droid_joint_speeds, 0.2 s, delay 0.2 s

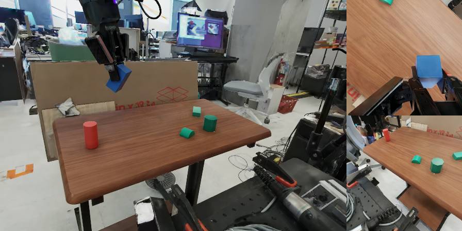R joints 5 26 18 -99 -17 111 -16, 578 181 168, -15 -19 -97, -72 70 -3, 29. Camera 115 314 275, 77 -49 -40, -51 -86 8

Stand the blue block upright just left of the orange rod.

[0.41, 0.43, -0.02, 0.60, -0.33, -0.55, -0.25, 1.00]
